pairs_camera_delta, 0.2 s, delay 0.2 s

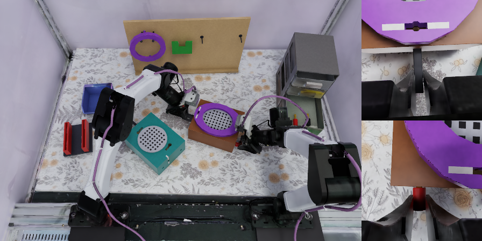R 223 92 1018, -72 11 68, 30 -83 46, 16. L 22 -20 1078, 70 56 43, -36 81 -47, 10. Camera 972, -2 -50 -87

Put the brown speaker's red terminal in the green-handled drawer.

R: position x=+26 y=+9 z=-3 rotation rx=-0.5 ry=+0.0 rz=-1.4 grip=-4 | L: position x=-4 y=-3 z=+2 rotation rx=+0.6 ry=+0.2 rz=-0.1 grip=-10
